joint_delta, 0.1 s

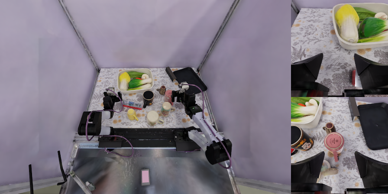R joints 14 50 34 -9 1 0, 301 -232 189, 89 20 -42, 23 -97 1, 87. L joints -1 79 14 51 2 -2, 356 293 104, 97 -5 -22, -4 -100 4, 87. Camera -181 11 972, 51 1 -86, 1 -100 -1

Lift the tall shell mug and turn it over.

R576510569352486479500
